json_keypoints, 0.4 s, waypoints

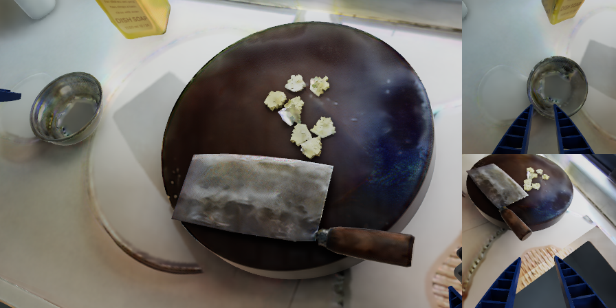R 348 -138 156, 43 59 -69, 88 -44 17, 47. L 363 576 106, 48 -19 -86, -2 -98 20, 29. Camera 204 -140 693, 28 45 -85, 45 -84 -30
{"right": {"points": [296.7, -209.0, 238.7, 318.6, -123.5, 150.8, 377.2, -153.1, 161.8]}, "left": {"points": [305.4, 598.2, 209.0, 362.8, 551.9, 111.3, 363.6, 599.5, 101.3]}}

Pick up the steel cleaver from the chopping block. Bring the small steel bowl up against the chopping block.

{"right": {"points": [340.4, -109.9, 244.1, 320.3, -46.0, 139.1, 386.4, -49.3, 145.6]}, "left": {"points": [319.2, 619.6, 190.8, 372.0, 574.3, 90.2, 369.7, 620.9, 79.4]}}
